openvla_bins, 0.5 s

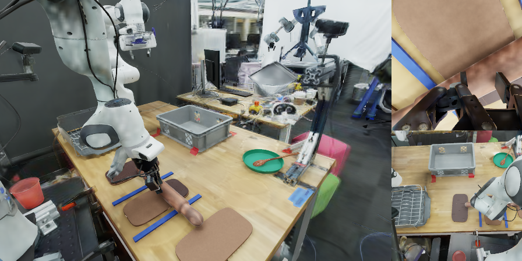R -135 204 706, 25 83 50, -14 -48 87, 41. Camera 546, -5 -90 -43

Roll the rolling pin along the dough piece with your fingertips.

139 122 136 128 128 128 121
